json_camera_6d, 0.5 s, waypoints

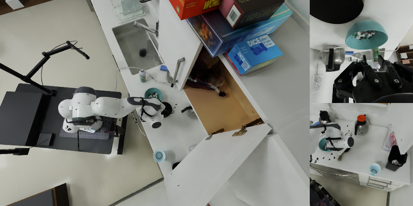R -16 -40 1222, -8 -56 82, -100 3 -8, 40. Camera 1296, 0 -31 -95
{"arm": {"position": [-0.016, -0.040, 1.222], "rotation": [-0.019, 0.825, 0.564, -0.996, 0.031, -0.080], "gripper": 0.040}}

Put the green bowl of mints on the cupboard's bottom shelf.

{"arm": {"position": [-0.075, -0.021, 1.253], "rotation": [0.362, 0.667, 0.651, -0.878, 0.478, -0.002], "gripper": 0.040}}
